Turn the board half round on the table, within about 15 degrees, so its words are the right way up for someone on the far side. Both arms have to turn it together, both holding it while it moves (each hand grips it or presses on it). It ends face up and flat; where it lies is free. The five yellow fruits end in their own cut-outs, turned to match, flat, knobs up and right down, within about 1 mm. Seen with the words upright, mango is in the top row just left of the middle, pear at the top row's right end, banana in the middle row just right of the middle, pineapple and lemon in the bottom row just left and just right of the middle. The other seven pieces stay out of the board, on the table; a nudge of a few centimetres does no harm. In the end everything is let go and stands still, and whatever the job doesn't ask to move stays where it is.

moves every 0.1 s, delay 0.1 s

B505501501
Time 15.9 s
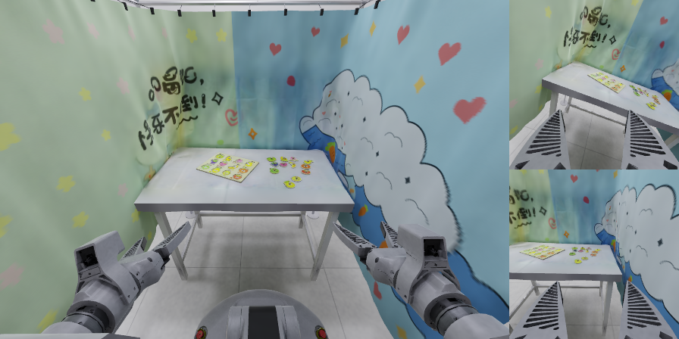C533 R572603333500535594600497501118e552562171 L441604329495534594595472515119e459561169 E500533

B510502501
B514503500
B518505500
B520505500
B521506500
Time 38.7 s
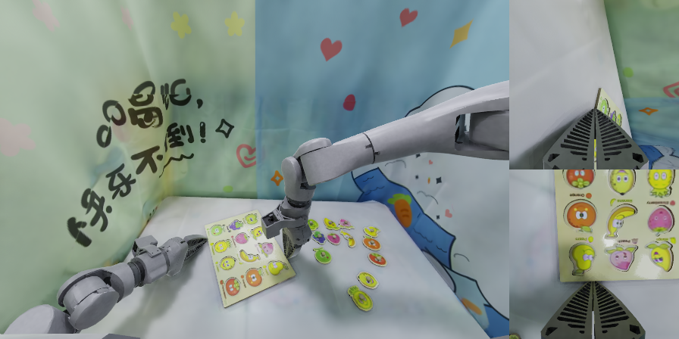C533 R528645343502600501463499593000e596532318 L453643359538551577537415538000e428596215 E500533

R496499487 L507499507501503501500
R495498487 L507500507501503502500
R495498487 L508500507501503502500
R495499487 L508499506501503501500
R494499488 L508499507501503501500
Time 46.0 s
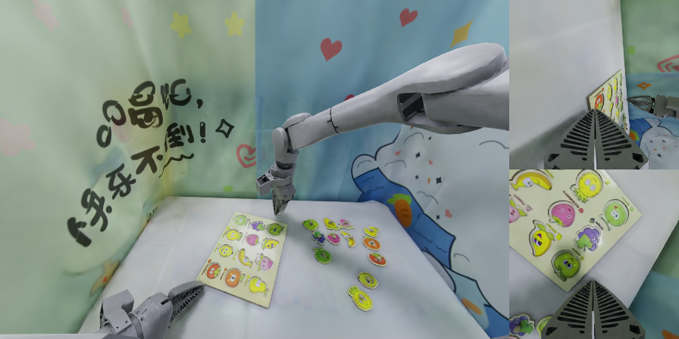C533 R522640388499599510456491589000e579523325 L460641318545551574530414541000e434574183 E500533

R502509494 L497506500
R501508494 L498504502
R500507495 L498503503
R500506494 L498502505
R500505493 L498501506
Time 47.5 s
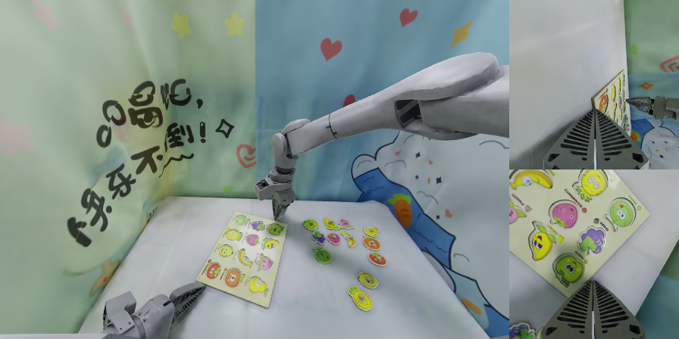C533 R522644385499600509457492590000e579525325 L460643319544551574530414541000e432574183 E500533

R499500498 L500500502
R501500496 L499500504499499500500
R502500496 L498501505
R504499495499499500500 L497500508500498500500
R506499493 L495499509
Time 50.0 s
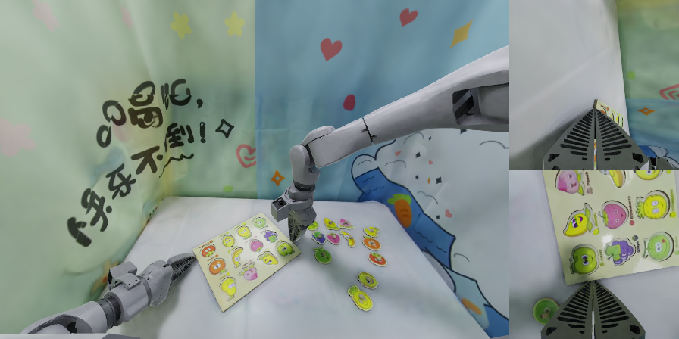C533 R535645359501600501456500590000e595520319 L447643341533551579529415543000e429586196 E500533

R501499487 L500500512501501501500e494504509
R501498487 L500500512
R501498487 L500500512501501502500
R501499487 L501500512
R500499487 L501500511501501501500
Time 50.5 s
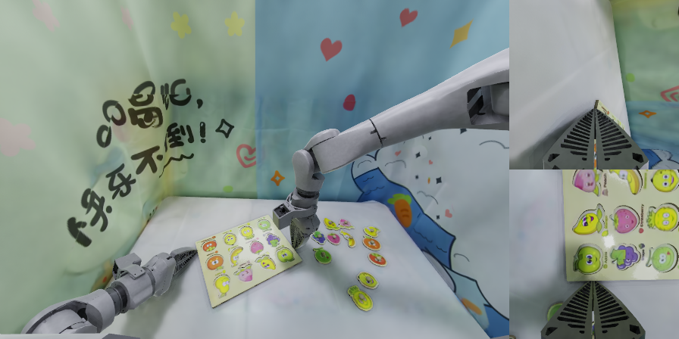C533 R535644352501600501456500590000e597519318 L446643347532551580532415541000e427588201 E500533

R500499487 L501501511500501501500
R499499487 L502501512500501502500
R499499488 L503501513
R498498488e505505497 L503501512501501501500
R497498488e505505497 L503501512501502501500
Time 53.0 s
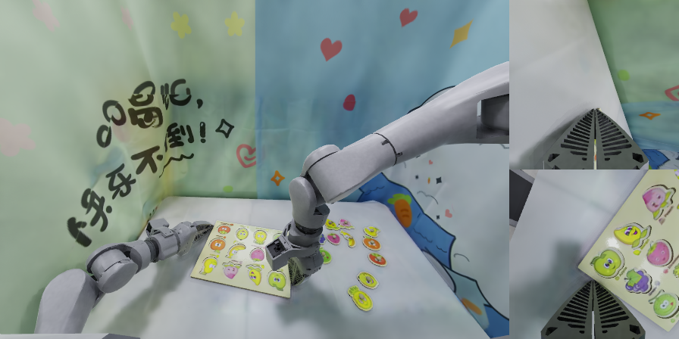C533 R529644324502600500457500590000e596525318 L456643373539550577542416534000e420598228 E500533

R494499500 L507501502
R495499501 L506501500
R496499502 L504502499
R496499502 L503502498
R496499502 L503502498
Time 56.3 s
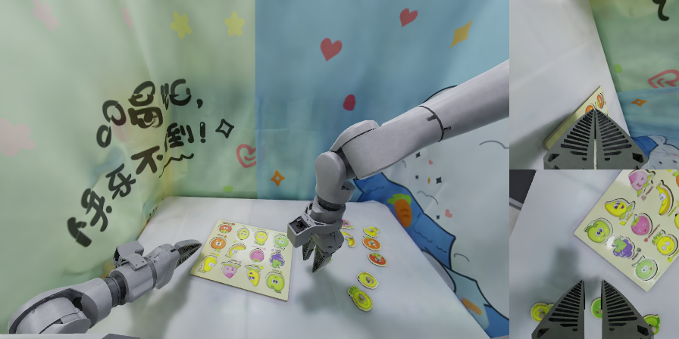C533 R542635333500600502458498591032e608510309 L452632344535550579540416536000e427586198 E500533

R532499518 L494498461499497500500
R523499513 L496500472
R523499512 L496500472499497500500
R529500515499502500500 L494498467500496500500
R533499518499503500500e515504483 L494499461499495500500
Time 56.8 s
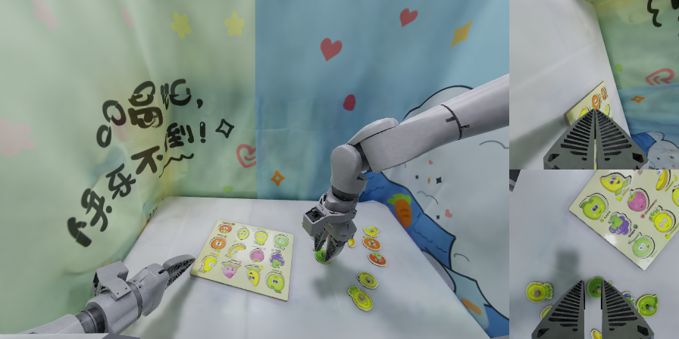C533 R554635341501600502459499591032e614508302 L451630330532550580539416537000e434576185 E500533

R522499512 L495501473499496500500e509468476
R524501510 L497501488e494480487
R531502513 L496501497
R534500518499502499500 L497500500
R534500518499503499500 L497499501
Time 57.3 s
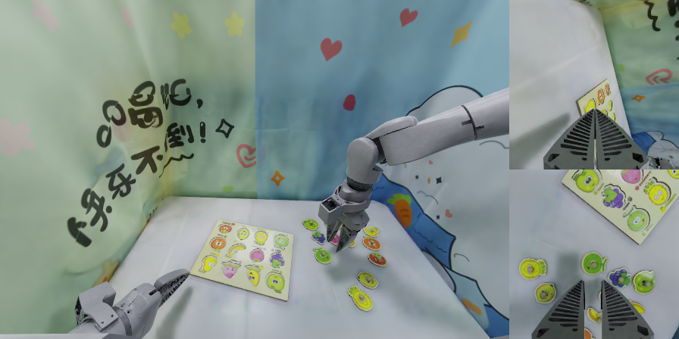C533 R566635349500600502460498592032e619509296 L450630321530551581537416539000e438566176 E500533

R534501517499503499500 L497499501e491495498
R531502514e507509492 L498499501e490494498
R523502509e505509494
R517504505
R516505504
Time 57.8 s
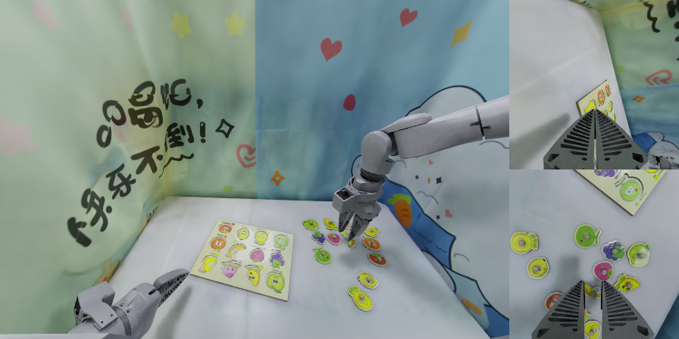C533 R579635358501600502462498593032e622512293 L449630321529551581537416539000e436565176 E500533

R515505504499502500500
R514505501
R512505500
R510505499 Le493496499
R510505498 Le493496499
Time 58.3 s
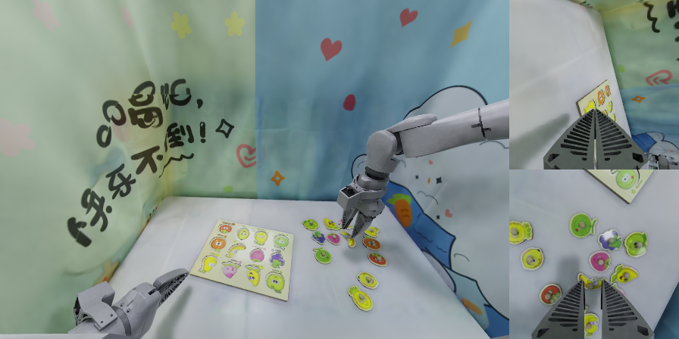C533 R583636362500600503463497593032e622513293 L449630321529551581537416539000e436564176 E500533

R509504498
R509503498
R509503498498501499500
R507503497
R505503496
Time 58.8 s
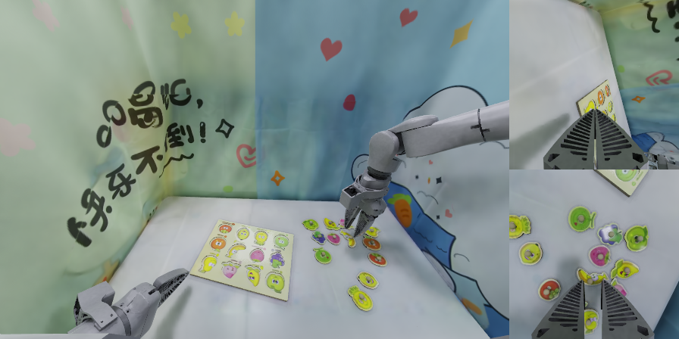C533 R586637363500600502464498593032e622514293 L449630321529551581537416539000e434564176 E500533

R503502496
R503501496
R502501496
R502501496
R502501497
R502501498
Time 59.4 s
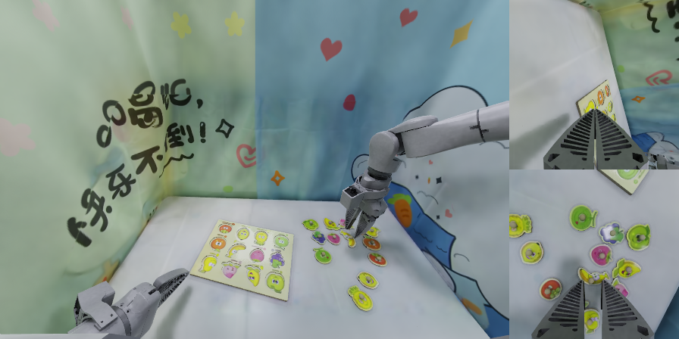C533 R587637363501600501464499593032e622514293 L449630321529551581537416539000e434563176 E500533

R501501498
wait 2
R500506498
R500510497
R500510498
R501508500
R501508501
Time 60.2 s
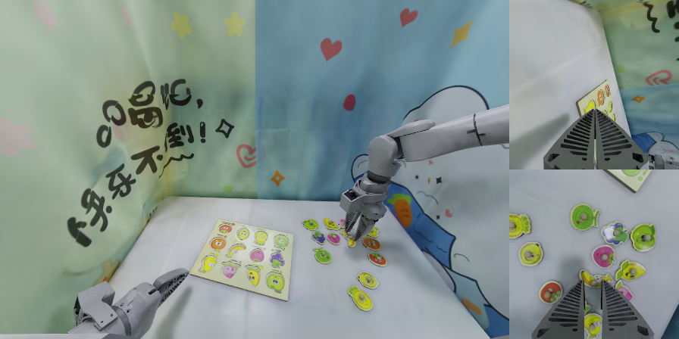C533 R587640361501600501464500593032e622515294 L449630321529551581537416539000e434563176 E500533

R501507501
R501505501
R501504502
R501504503
R500504503
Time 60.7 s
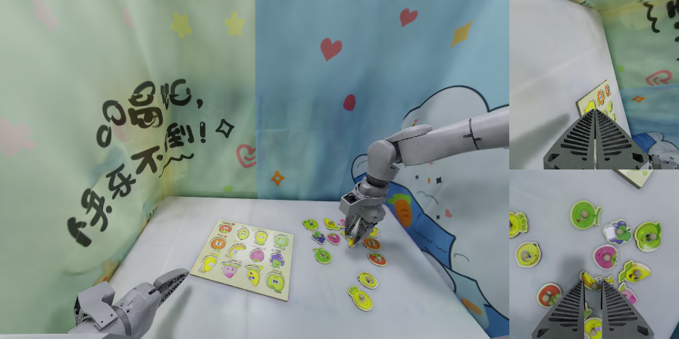C533 R587643361501600500464500593032e622516294 L449630321529551581537416539000e434563176 E500533

R500502503
R500501503501500500495
R500500503501500500495
R500500503501500500492
R500500502501500500492
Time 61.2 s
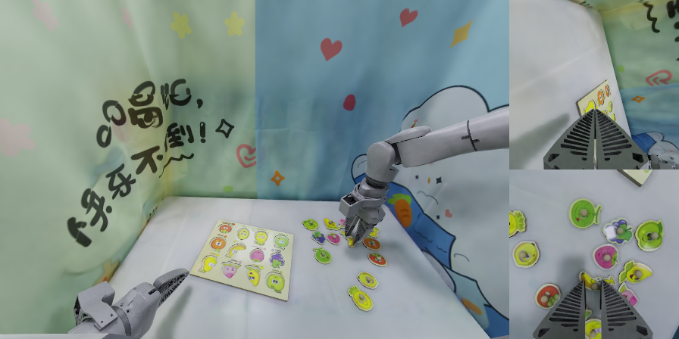C533 R587644361501600500464500593027e621517295 L449630321529551581537416539000e434563176 E500533

R500500502500500500492
R500500501500500500492
R500500501500500500492
R499500500500500500493
R499500500500500500495
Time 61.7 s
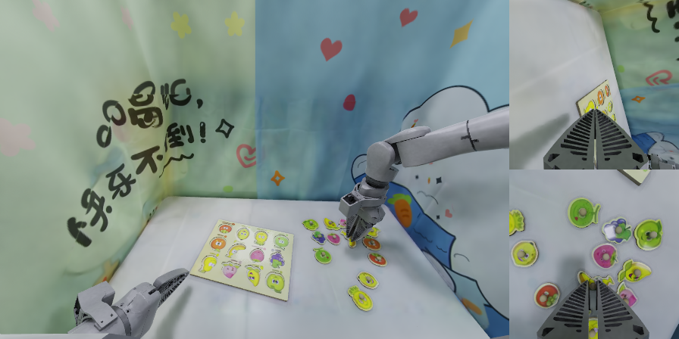C533 R587644362501600501465500594012e621517295 L449630321529551581537416539000e434563176 E500533

R499500500500500500495
R499500500500500500495
R500500500500500500495
R498489500500498500506
R496479500500496500500
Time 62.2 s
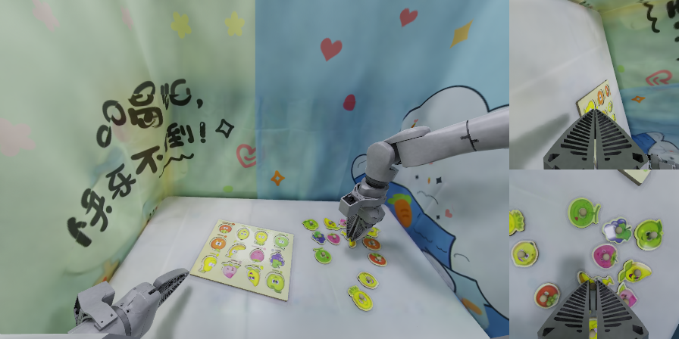C533 R587643361501600501464500593010e621517295 L449630321529551581537416539000e434563176 E500533

R491478501501488500500
R488483500501482500500
R482487497500479500500
R478489497499479500500
R472492496499479500500
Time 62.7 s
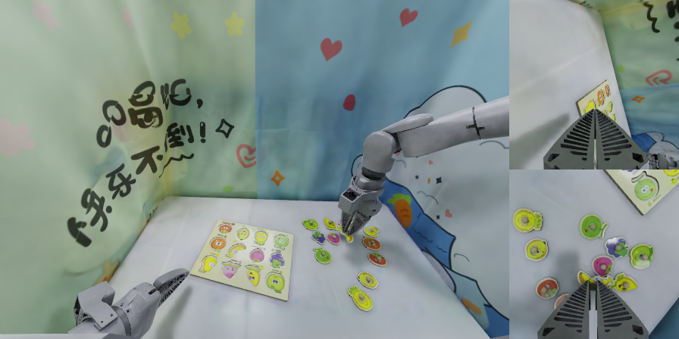C533 R580636361500600501442499582010e620512295 L449630321529551581537416539000e434563176 E500533

R468492498500479500500
R465496496500480499500
R463497496500480500500
R474499496500486500500e491503511
R474500496500487500500e491504511
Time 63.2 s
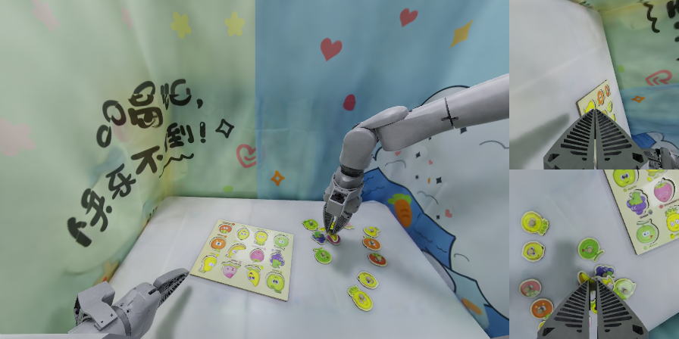C533 R563632361500600502419499558010e614509302 L449630321529551581537416539000e434563176 E500533

R469501494499486499500
R472500494499487499500
R472500495500486499500
R468500496500485500500
R467500496499486500500
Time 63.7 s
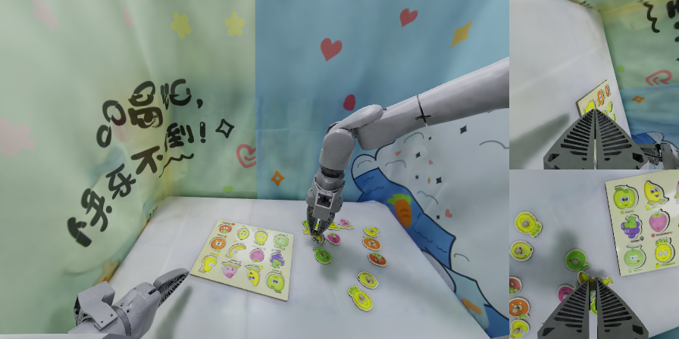C533 R548632359500600502408499539010e608510309 L449630321529551581537416539000e434563176 E500533

R469501497500486500500
R466501497500485500500e480506516
R467500497500486500500
R470502496499486499500
R468502496500485499500
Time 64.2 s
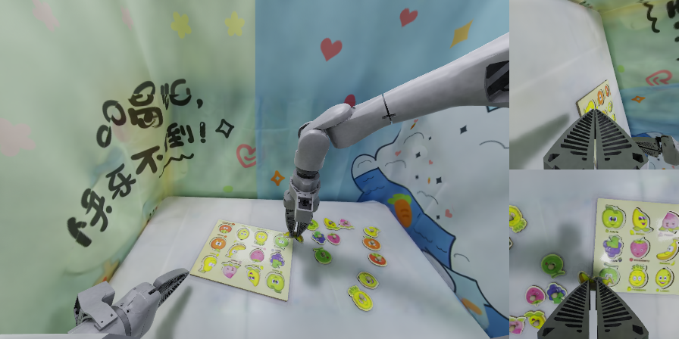C533 R530632358499600502401498516010e597511317 L449630321529551581537416539000e434563176 E500533

R469501496500486499500
R468501496500486499500
R465502498500485499500
R469502497500486500500e475511511
R469502496500485500500e475512509
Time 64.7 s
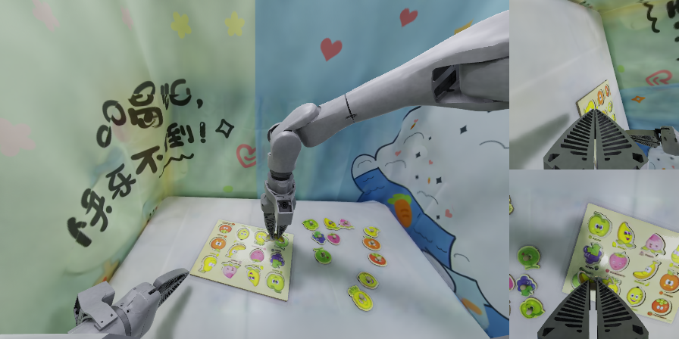C533 R512632356499600502400499491010e584513323 L449630321529551581537416539000e434563176 E500533

R469503496500484499500
R474503497500487499500
R472503497500486499500
R467502497500482500500
R476502497499487500500
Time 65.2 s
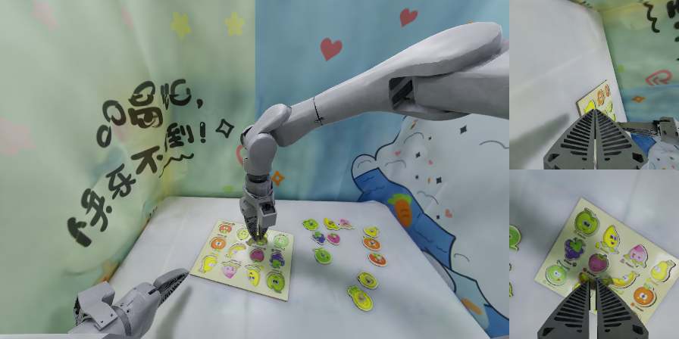C533 R497633354499600502406499466010e571518326 L449630321529551581537416539000e434563176 E500533

R479503497499487499500
R474503498500483500500
R480502497500487500500
R485503497500487499500
R483503499500484500500
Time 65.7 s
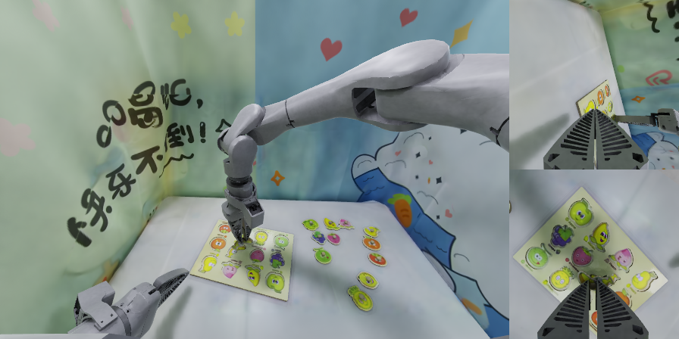C533 R485634353499600501417499445010e558522327 L449630321529551581537416539000e434563176 E500533

R487503497500488500500e484514498
R492506497500492499500e488515498
R495510499500492499500
R494510499499493500500
R497505498499496500500
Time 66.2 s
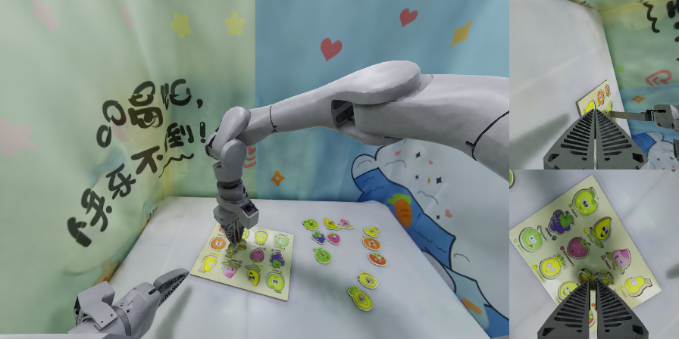C533 R479637352499600501428500430010e551528326 L449630321529551581537416539000e434563176 E500533

R500504499
R500505501
R500506501
R501504501
R502504501
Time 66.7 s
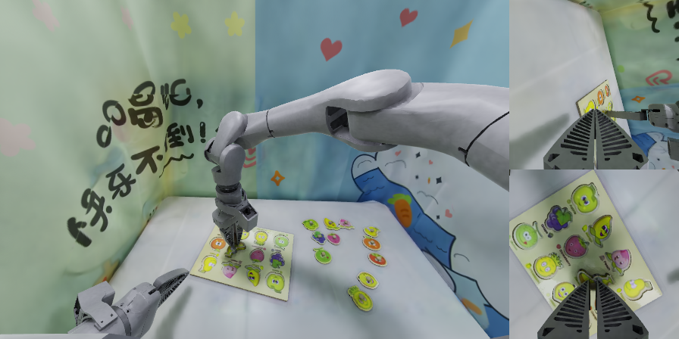C533 R479639351498600500430499429010e549531326 L449630321529551581537416539000e434563176 E500533

R501505502
R501504502
R501503502e499497500
R502502502
R503500505
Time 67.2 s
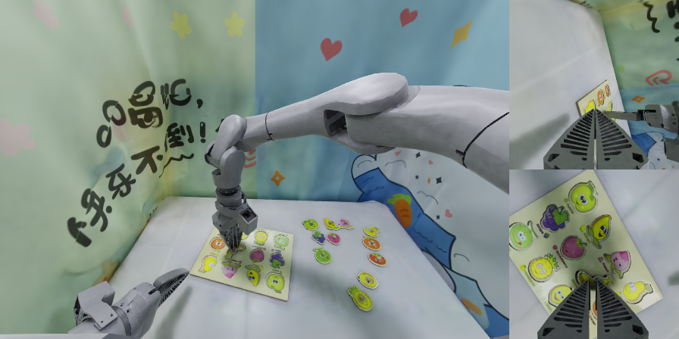C533 R478641350498600499430498429010e548531326 L449630321529551581537416539000e434563176 E500533

R502499504
R503500504
R503500504
R503500503
R502499503
R501500502
hold
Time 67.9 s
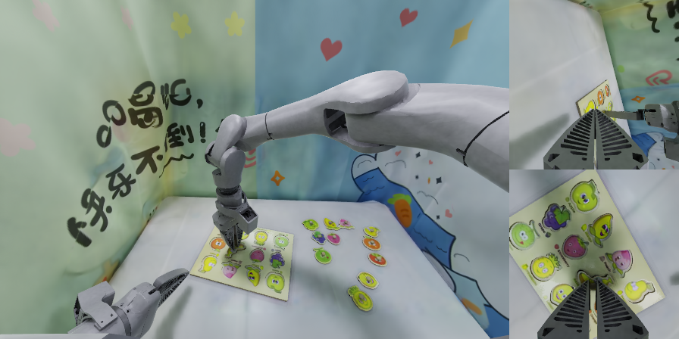C533 R479641351499600500430499429010e548531326 L449630321529551581537416539000e434563176 E500533

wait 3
R501501500
R502502499500502500500
R501502499
R500501498
R500501499
R500502499
R500502499
R499502499
R499502499
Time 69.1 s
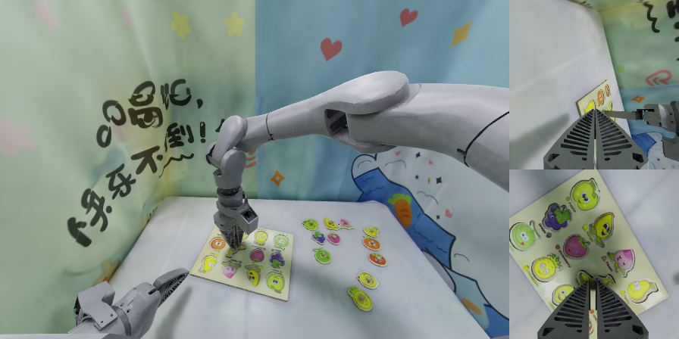C533 R479642352499600501429500430010e549531326 L449630321529551581537416539000e434563176 E500533

R500503498
R500503497
R500502497
R500502497
R500502497
R500502497
R500502497
R500502497
R500502497
R501502497
R500502497
R500502497
R500502497
R500502497
R500500497
R500499497
R501499496
R501499495
R500500496
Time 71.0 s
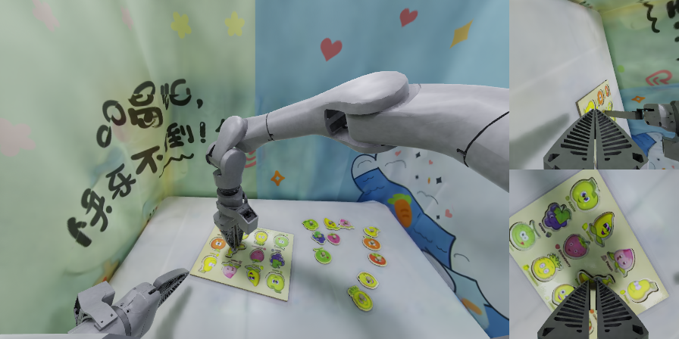C533 R479642351499600501429500430010e549531326 L449630321529551581537416539000e434563176 E500533

R500500498
R500501499
hold
R500501499
R499502499
R499502499
R499503500
R500503500
R500503499
hold
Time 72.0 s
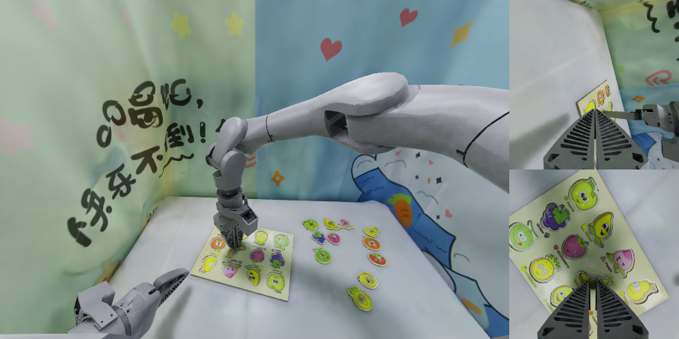C533 R479643351499600501429499430010e549531326 L449630321529551581537416539000e434563176 E500533

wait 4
R500501500
R500501500500500500517
R500500500500500500517
R500498500500500500520
R501497501500500500514
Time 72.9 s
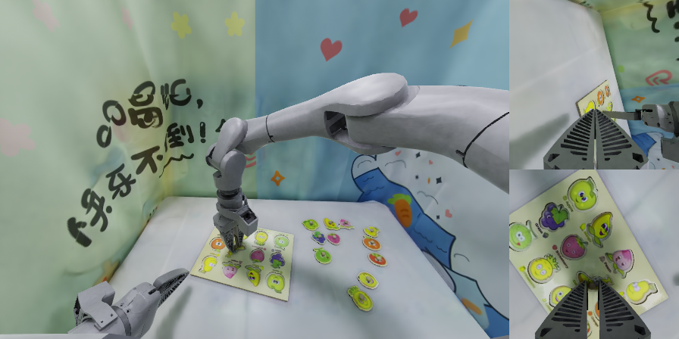C533 R479643351498600500429499430022e549531326 L449630321529551581537416539000e434563176 E500533

R508486503501500499509
R516476504
R526478506
R533486507
R537490508500501501500
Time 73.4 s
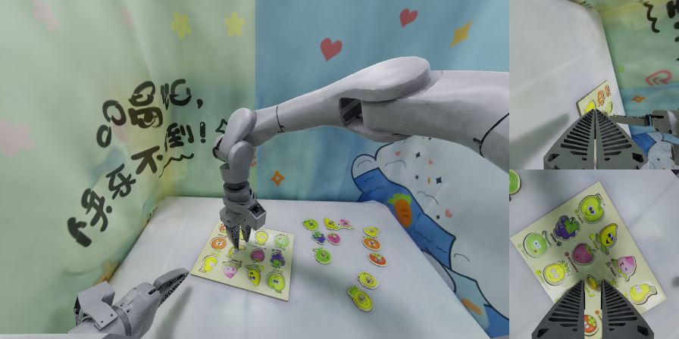C533 R486637351499600500429500430031e556526327 L449630321529551581537416539000e434563176 E500533

R523493506
R524495506
R531496505
R539495506500501500500
R525496503
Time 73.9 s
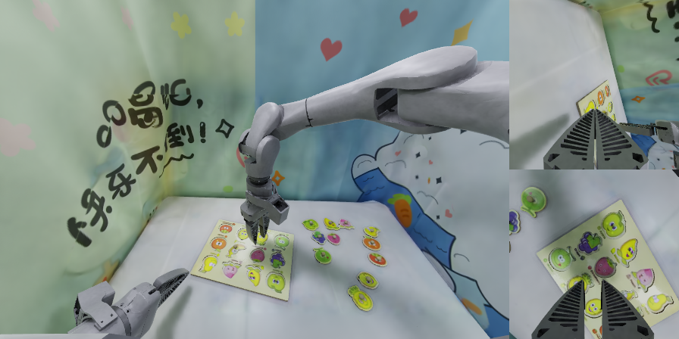C533 R501635354498600501428499431031e569523327 L449630321529551581537416539000e434563176 E500533

R525496504
R531497505
R538497505
R525497503
R525497503500501500500
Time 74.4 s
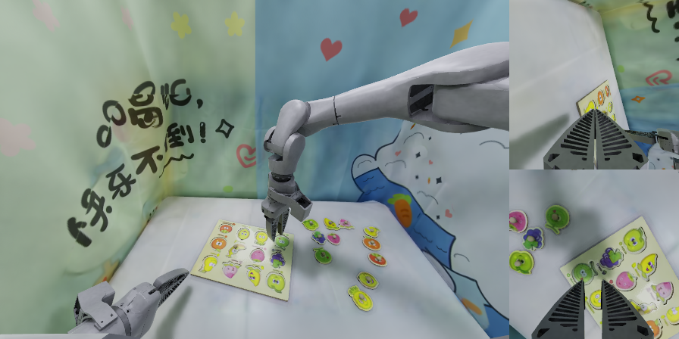C533 R515634356498600501428499431031e582523324 L449630321529551581537416539000e434563176 E500533

R531497504
R538497505
R525497503
R523497503
R529497505
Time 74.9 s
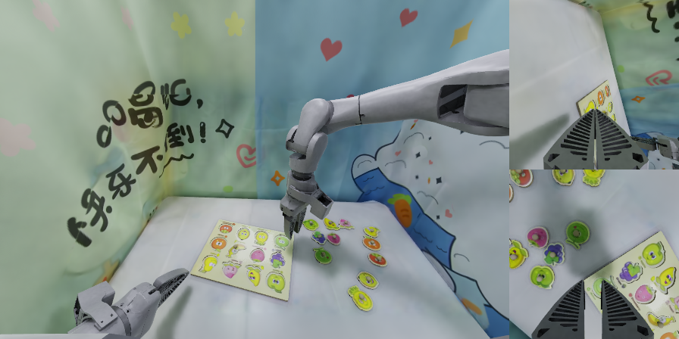C533 R529634358499600501427500432031e591523321 L449630321529551581537416539000e434563176 E500533

R535497505500501500500e521494489
R522498501e512491493
R523496505
R529496508
R536497505
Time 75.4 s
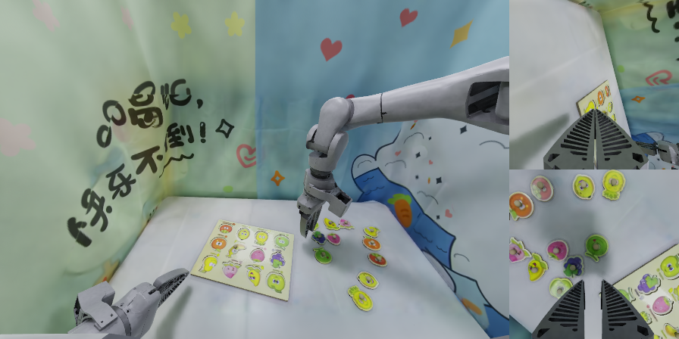C533 R544634361499600501427500432031e599522317 L449630321529551581537416539000e434563176 E500533

R521497502
R522499501e510490492
R529498504e513488490
R534494510501501501500
R521496506
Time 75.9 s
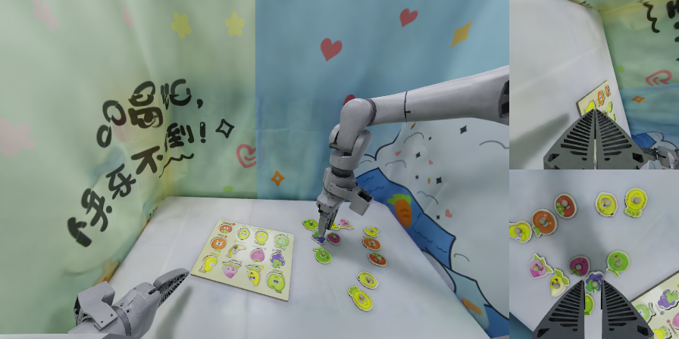C533 R559635363499600501427500432031e606520312 L449630321529551581537416539000e434563176 E500533

R524498502
R532498504e510489490
R538498504e512486488
R520493510
R520495510502502500500
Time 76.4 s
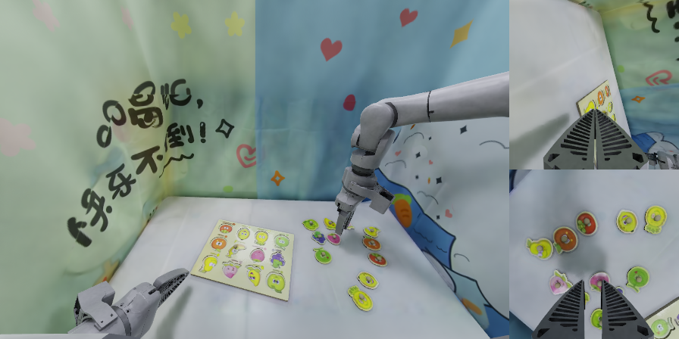C533 R573635363499600499426499432031e612518307 L449630321529551581537416539000e434563176 E500533

R530498508
R537498508
R522497506e505490493
R521498506e504489494
R526495511
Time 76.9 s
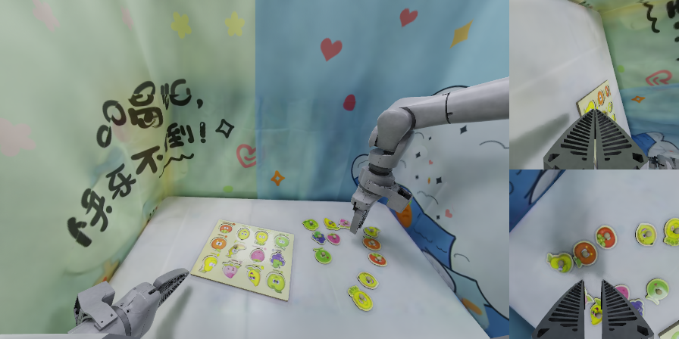C533 R587636365500600500425499434031e615516303 L449630321529551581537416539000e434563176 E500533

R530496511
R522497507
R518499506501502501500
R516501506
R515501505
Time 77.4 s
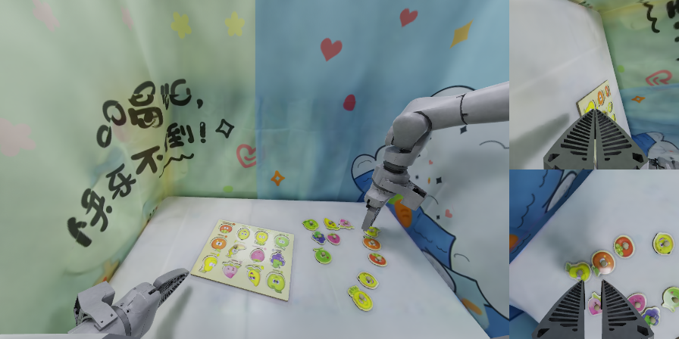C533 R599636368499600500425500434031e617515300 L449630321529551581537416539000e434563176 E500533

R511501503
R509501503
R507501503
R507501502
R506502501
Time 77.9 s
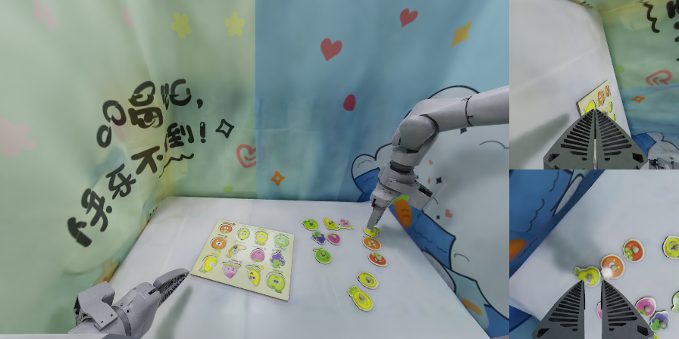C533 R604636369499600501425500434031e618516299 L449630321529551581537416539000e434563176 E500533

R506502501
R506502501
R505501501
R502500501
hold
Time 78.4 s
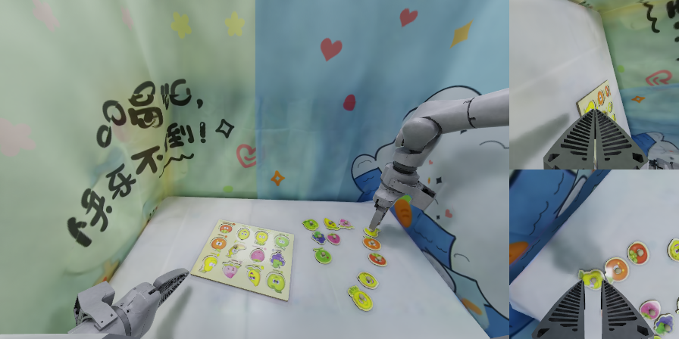C533 R606637370499600501425500434031e618516299 L449630321529551581537416539000e434563176 E500533

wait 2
R500505499
R499509498
R499509499
R497508500
R497506501
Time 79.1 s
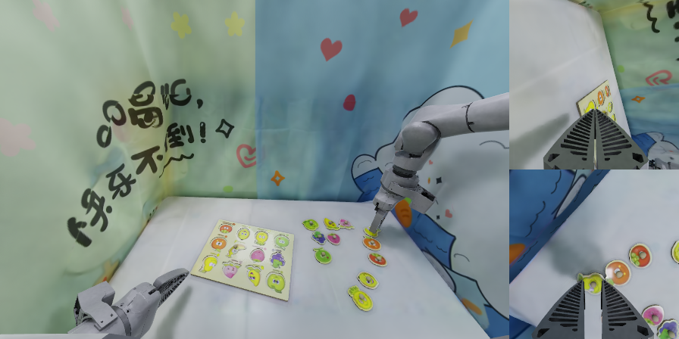C533 R607640368499600500424500434031e618518299 L449630321529551581537416539000e434563176 E500533

R497505503
R497503503
R497503503
R497503503
R497502503
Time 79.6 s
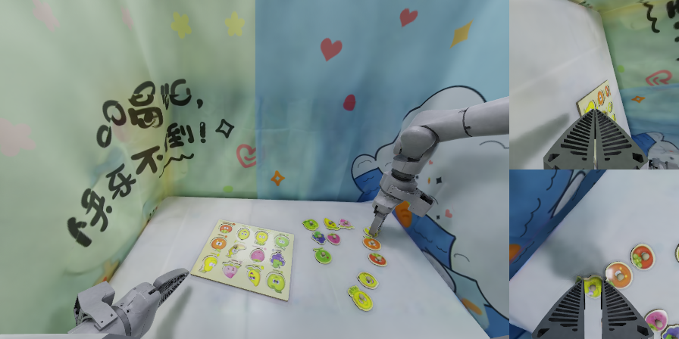C533 R607643368499600500424500435031e618519299 L449630321529551581537416539000e434563176 E500533

R497501504
R497500504501500500495
R497500503500500500495
R497499502500500501492
R497499502500500501492
